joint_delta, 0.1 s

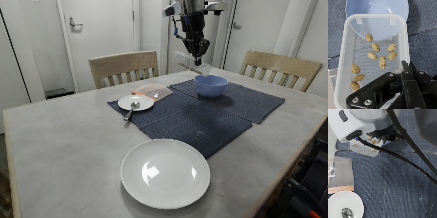R joints 0 23 4 -110 -23 125 -59, 600 -25 177, -7 -31 -95, -97 25 0, 5. Camera 183 504 323, 66 -59 -47, -65 -76 5

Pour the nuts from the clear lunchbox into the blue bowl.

R498501503502503500497495
